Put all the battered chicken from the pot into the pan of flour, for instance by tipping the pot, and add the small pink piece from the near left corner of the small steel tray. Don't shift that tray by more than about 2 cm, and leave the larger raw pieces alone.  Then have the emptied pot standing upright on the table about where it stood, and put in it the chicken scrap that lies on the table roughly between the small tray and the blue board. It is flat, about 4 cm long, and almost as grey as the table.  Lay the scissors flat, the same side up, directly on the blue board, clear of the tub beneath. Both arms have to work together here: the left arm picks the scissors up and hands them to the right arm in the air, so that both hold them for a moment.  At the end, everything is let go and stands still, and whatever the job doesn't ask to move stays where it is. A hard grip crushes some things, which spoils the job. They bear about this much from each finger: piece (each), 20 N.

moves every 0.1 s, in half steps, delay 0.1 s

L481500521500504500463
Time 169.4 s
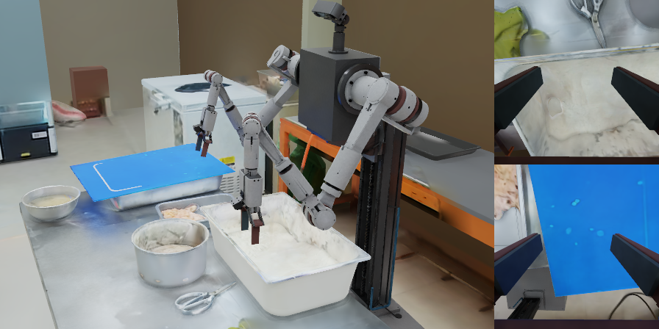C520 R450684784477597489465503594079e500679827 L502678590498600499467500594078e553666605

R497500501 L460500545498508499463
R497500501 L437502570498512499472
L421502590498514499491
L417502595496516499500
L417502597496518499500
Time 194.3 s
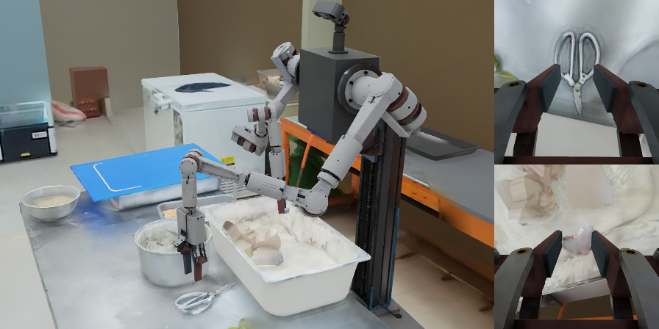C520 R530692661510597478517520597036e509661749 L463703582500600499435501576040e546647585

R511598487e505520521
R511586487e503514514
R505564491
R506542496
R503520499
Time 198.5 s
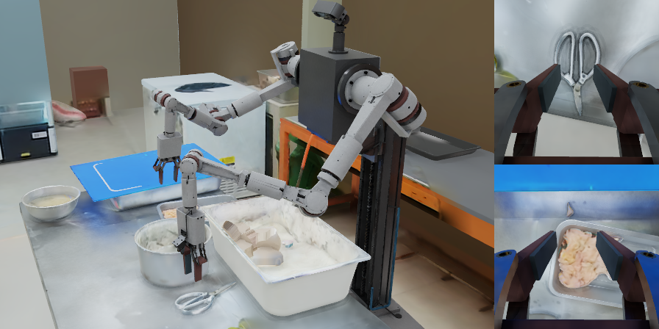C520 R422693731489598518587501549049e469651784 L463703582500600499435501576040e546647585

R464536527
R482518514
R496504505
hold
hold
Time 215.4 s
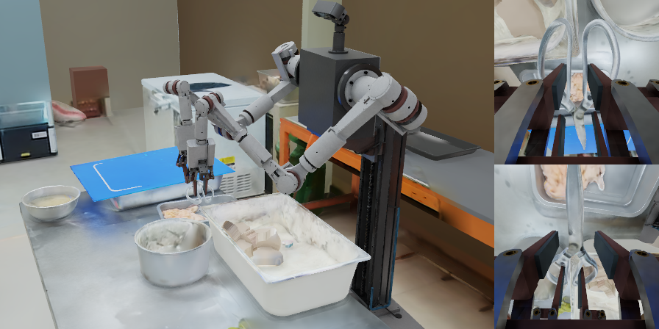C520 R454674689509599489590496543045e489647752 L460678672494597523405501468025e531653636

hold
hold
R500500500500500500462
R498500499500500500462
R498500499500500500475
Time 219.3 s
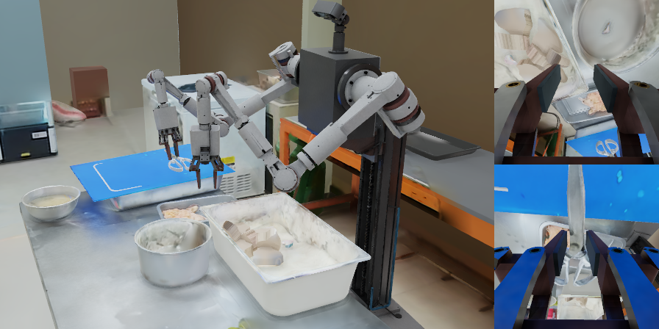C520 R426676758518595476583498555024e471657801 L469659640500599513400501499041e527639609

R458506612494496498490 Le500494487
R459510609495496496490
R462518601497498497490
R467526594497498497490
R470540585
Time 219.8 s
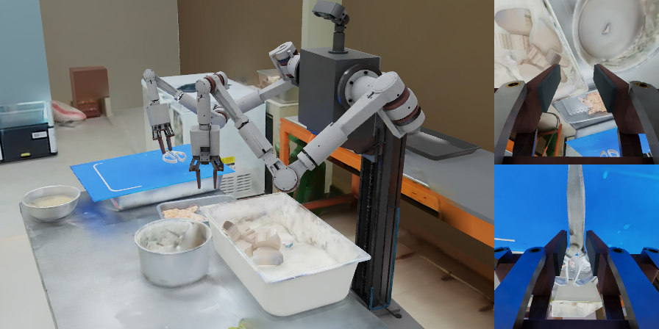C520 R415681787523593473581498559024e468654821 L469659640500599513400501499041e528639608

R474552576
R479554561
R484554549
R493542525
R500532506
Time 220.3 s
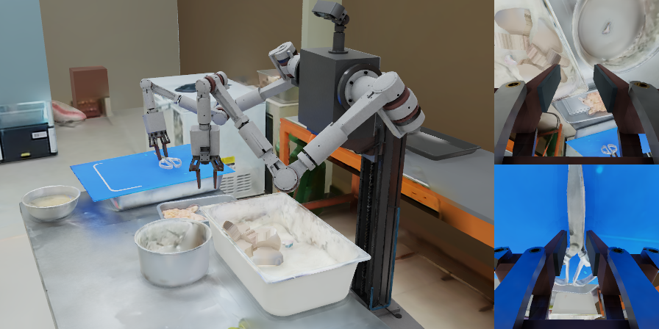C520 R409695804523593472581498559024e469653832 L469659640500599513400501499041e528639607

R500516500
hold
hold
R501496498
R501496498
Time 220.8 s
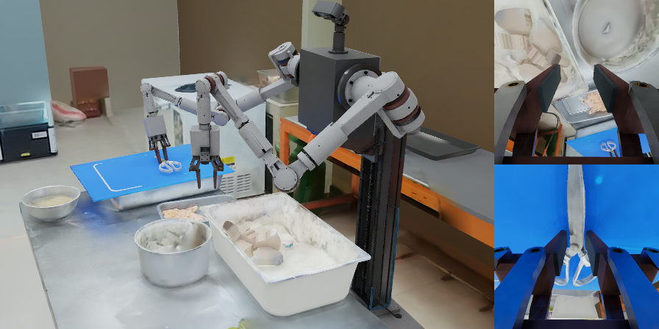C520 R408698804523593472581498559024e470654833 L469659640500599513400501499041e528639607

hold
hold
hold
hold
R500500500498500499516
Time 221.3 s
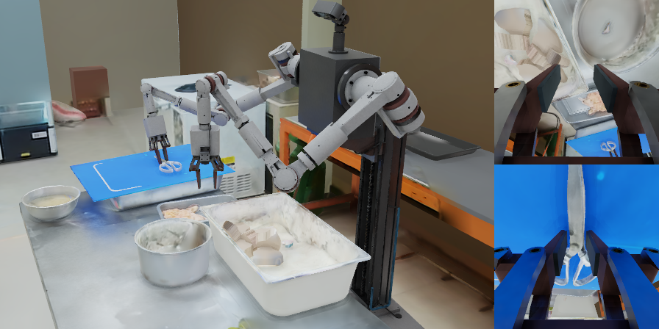C520 R409698804523593472580498559024e471654833 L469659640500599513400501499041e528639607

R500500500500500500516
R500500500500500500514
hold
hold
hold
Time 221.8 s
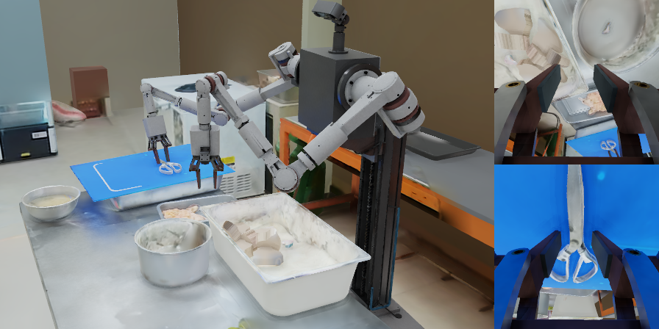C520 R409698804523593471581499559039e470654833 L469659640500599513400501499041e528639607

hold
R500478500
R500458500
R495430502
R493408506
R491400507
R491404507
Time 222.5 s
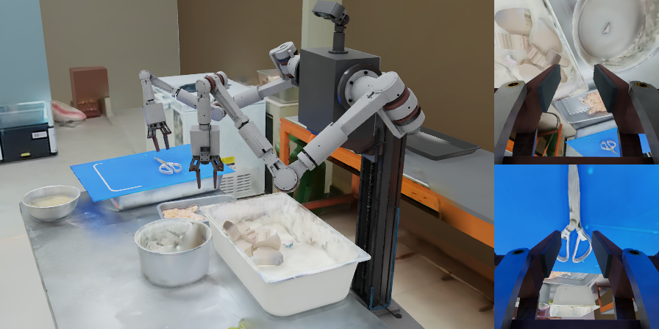C520 R409681805524593471580498560039e466648833 L469659640500599513400501499041e528639607

R492428504
R493450502
R497476503
R499494502
hold
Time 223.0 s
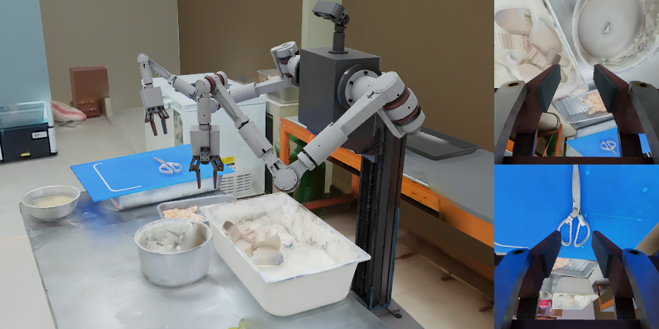C520 R407667805523593471580499559039e460640832 L469659640500599513400501499041e528639607

hold
hold
hold
hold
hold
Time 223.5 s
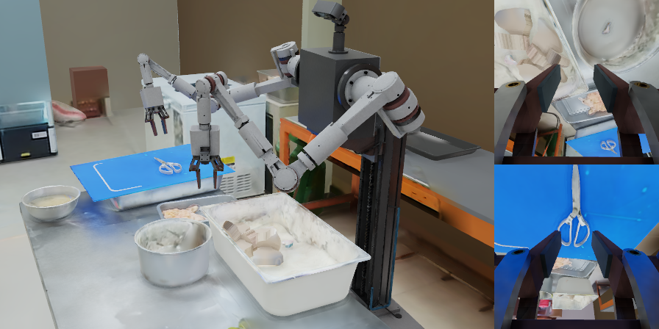C520 R407667806523593471580499559039e460640832 L469659640500599513400501499041e528639607

hold
hold
hold
hold
hold
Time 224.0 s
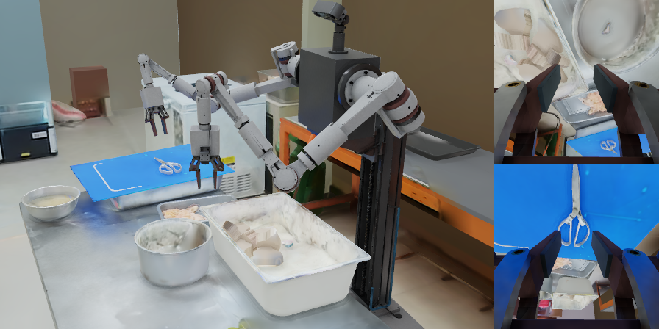C520 R407667806523593471580499559039e460640832 L469659640500599513400501499041e528639607

hold
hold
hold
hold
hold
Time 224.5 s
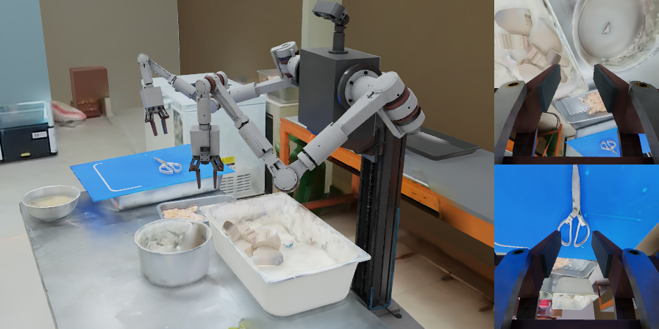C520 R407667806523593471580499559039e460640832 L469659640500599513400501499041e528639607

done
